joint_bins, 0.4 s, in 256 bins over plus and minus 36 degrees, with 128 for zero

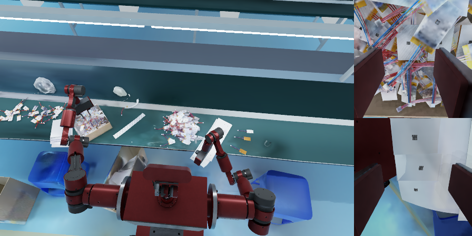R joints 136 -86 -116 -92 36 133 -17, 348 -183 39, -10 6 -99, 85 -52 -12, 55. L joints -141 -61 106 -60 -32 107 -40, 589 681 136, 0 1 -100, 67 -74 0, 41. Camera -136 -41 1335, 53 3 -84, 8 -100 1

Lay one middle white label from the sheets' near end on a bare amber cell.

127 129 127 129 128 125 127 150 128 128 128 128 128 128 128 116
